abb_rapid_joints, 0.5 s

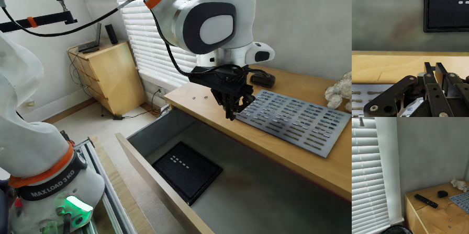R joints -31 9 15 -141 -5 152 -17, 469 -136 64, 3 -1 -100, -7 100 -1, 12. Camera 121 -403 407, 40 69 -60, 79 -60 -16
MoveAbsJ [-31.4,9.0,14.7,-141.0,-5.4,151.5,-17.0], vmax, fine, tool0;
g_MoveTo 11.6;

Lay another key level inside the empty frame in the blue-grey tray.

MoveAbsJ [-31.9,19.3,12.6,-125.5,-7.5,144.5,-19.3], vmax, fine, tool0;
g_MoveTo 11.8;
